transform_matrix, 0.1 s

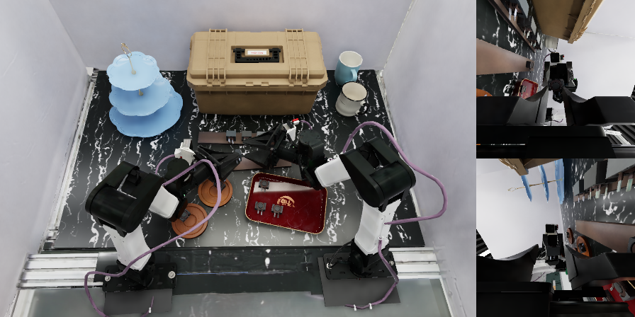R 336 -12 119, 50 85 -15, -16 -8 -98, 58. L 303 39 120, 67 -73 -10, 17 1 99, 31. Camera -164 50 946, 49 -3 -87, -5 -100 0
right matrix: 0.852 -0.160 0.499 0.336 -0.515 -0.079 0.854 -0.012 -0.097 -0.984 -0.149 0.119; gripper: 0.058
left matrix: 0.720 0.169 0.674 0.303 0.682 0.014 -0.732 0.039 -0.133 0.986 -0.105 0.120; gripper: 0.031

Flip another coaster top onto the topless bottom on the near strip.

right matrix: 0.868 -0.134 0.479 0.328 -0.489 -0.055 0.870 -0.002 -0.090 -0.990 -0.113 0.131; gripper: 0.059
left matrix: 0.740 0.122 0.662 0.297 0.662 0.044 -0.748 0.042 -0.120 0.992 -0.048 0.133; gripper: 0.020
